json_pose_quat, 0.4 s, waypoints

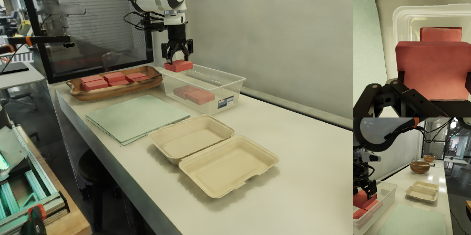R 700 75 148, 0 -2 -100, 99 -12 1, 78. Camera 25 -689 409, 58 68 -45, 75 -66 -5
{"arm": {"position": [0.700, 0.075, 0.148], "rotation": [0.010, 0.750, 0.662, -0.006], "gripper": 0.078}}

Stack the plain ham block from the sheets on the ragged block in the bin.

{"arm": {"position": [0.732, 0.078, 0.151], "rotation": [0.000, 0.741, 0.671, -0.002], "gripper": 0.039}}
